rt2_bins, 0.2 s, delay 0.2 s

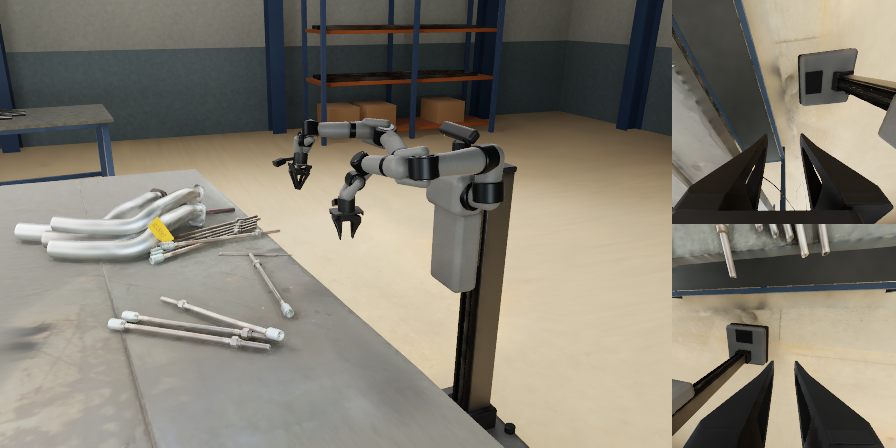R 398 -566 130, 17 15 -97, 6 -99 -14, 24. L 387 -106 84, 0 0 -100, -99 10 0, 39. Base. Camera 1113 1579 795, -36 -87 -34, -93 38 0

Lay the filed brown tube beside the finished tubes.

0 128 128 128 128 128 128 186 128 128 128 128 128 128 144 136 130 128
